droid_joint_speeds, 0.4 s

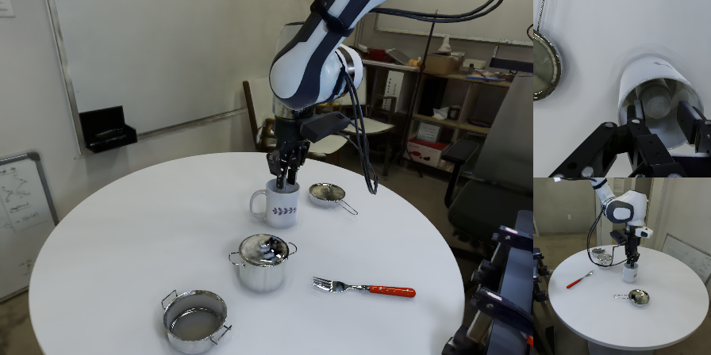R joints 1 44 -7 -105 7 149 -8, 634 -64 108, 0 0 -100, 4 100 0, 37. Camera 241 534 488, 54 -71 -46, -78 -62 5

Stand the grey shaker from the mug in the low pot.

[-0.01, 0.08, 0.01, 0.04, 0.01, 0.04, 0.00, 0.58]
